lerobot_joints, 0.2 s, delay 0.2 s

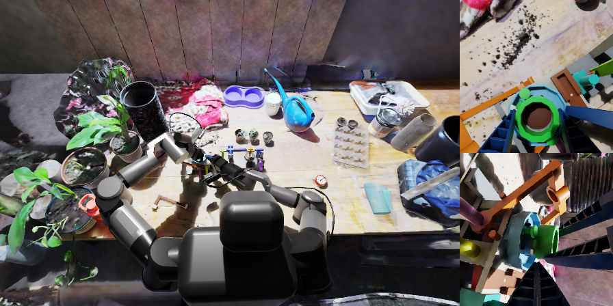R joints -52 -32 58 -96 -7 30 -132, 509 117 107, 66 68 -34, 23 24 94, 0. L joints -77 65 -65 -94 80 57 70, 525 161 122, 45 -26 -85, -50 -87 0, 45. Camera -89 27 1154, 51 -2 -86, -3 -100 1
{"right_j1.pos": -51.8, "right_j2.pos": -32.2, "right_j3.pos": 57.9, "right_j4.pos": -96.2, "right_j5.pos": -6.9, "right_j6.pos": 29.6, "right_j7.pos": -132.3, "right_grip.pos": 0, "left_j1.pos": -77.1, "left_j2.pos": 65.2, "left_j3.pos": -64.5, "left_j4.pos": -93.8, "left_j5.pos": 80.0, "left_j6.pos": 56.5, "left_j7.pos": 70.4, "left_grip.pos": 45}

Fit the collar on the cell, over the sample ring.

{"right_j1.pos": -51.8, "right_j2.pos": -32.2, "right_j3.pos": 57.9, "right_j4.pos": -96.2, "right_j5.pos": -6.9, "right_j6.pos": 29.6, "right_j7.pos": -132.3, "right_grip.pos": 0, "left_j1.pos": -76.7, "left_j2.pos": 64.9, "left_j3.pos": -64.8, "left_j4.pos": -94.1, "left_j5.pos": 79.3, "left_j6.pos": 56.1, "left_j7.pos": 69.8, "left_grip.pos": 0}
